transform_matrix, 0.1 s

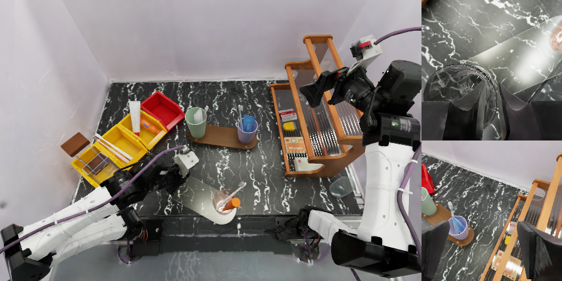R 324 -280 407, 89 42 -18, 43 -90 0, 90. L 149 123 129, 45 -55 -70, -80 -59 -5, 11. Camera -123 11 849, 51 2 -86, 0 -100 -2
right matrix: 0.165 0.429 0.888 0.324 0.073 -0.903 0.422 -0.280 0.984 -0.005 -0.180 0.407; gripper: 0.090
left matrix: 0.385 -0.804 0.453 0.149 -0.589 -0.592 -0.550 0.123 0.710 -0.055 -0.702 0.129; gripper: 0.011

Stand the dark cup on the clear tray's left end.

right matrix: 0.165 0.430 0.888 0.324 0.073 -0.903 0.424 -0.279 0.984 -0.005 -0.180 0.408
left matrix: 0.373 -0.814 0.444 0.151 -0.593 -0.578 -0.561 0.127 0.713 -0.054 -0.699 0.100; gripper: 0.000
